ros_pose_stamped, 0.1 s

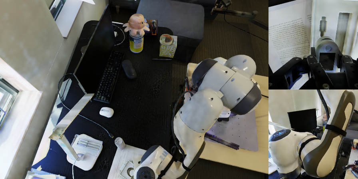R 334 505 57, -1 -2 -100, 32 95 -2, 36. Camera 377 529 1102, 9 -45 -89, -98 -21 1
pose: {position: {x: 0.3339, y: 0.5052, z: 0.0571}, orientation: {x: -0.164, y: -0.986, z: 0.009, w: 0.002}}
gripper: {position: 0.0364}

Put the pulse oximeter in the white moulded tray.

pose: {position: {x: 0.3346, y: 0.5137, z: 0.0411}, orientation: {x: -0.172, y: -0.985, z: 0.001, w: 0.002}}
gripper: {position: 0.0004}
